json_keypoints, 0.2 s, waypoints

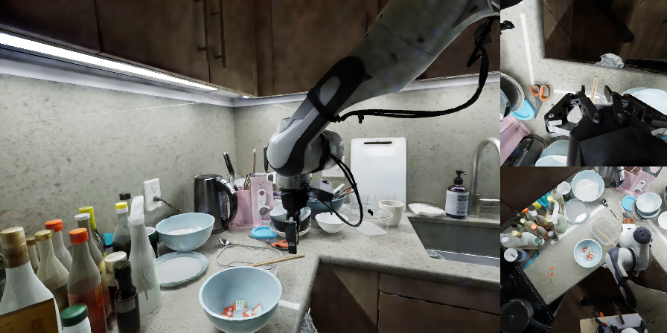R 612 7 111, 0 0 -100, -59 81 1, 46. Camera 174 473 432, 79 -59 -15, -60 -80 -5
{"arm": {"points": [612.9, 7.2, 231.3, 631.8, -19.0, 111.1, 592.8, 34.0, 111.5]}}

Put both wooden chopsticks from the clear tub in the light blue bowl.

{"arm": {"points": [613.4, 9.9, 214.0, 632.4, -16.4, 93.8, 593.1, 37.1, 94.2]}}
